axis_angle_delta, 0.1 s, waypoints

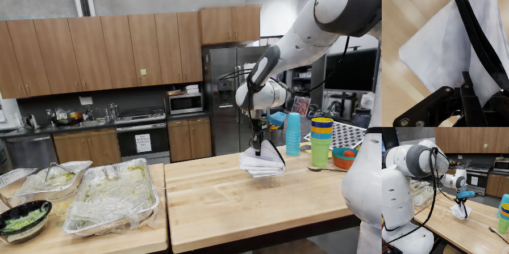R 520 -42 140, 1 0 -100, -68 73 -1, 8. Camera -207 437 507, 94 -24 -26, -27 -96 -9

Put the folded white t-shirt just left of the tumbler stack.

position: 0.8 -3.0 -0.6; rotation: 0.05 0.08 -1.00 6.6; gripper: 0.0
